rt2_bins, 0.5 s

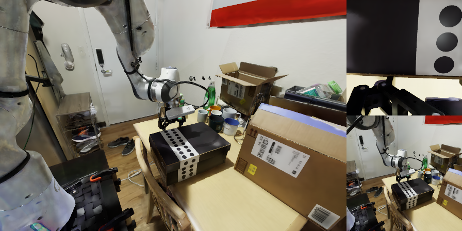R 546 123 96, 6 -1 -100, -98 17 -7, 86. Camera 181 -390 539, 51 72 -48, 82 -57 3

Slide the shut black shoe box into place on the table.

0 128 115 128 127 129 134 0
